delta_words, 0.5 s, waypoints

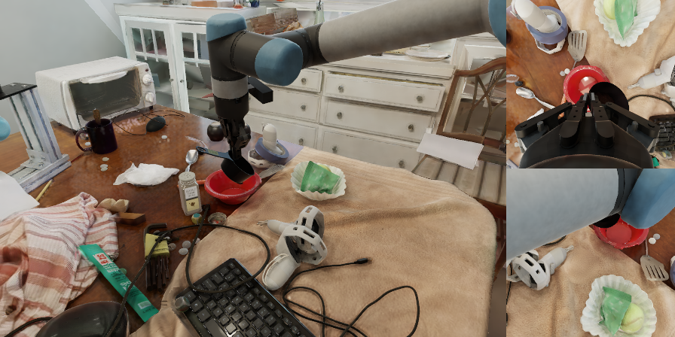R -47 371 697, 2 99 13, 47 11 -87, 5. Camera 518, -1 52 86, 100 1 0

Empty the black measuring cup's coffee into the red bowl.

R left 9 up 4 away 5 tipnear 1 ccw 1 tipleft 5 close 5
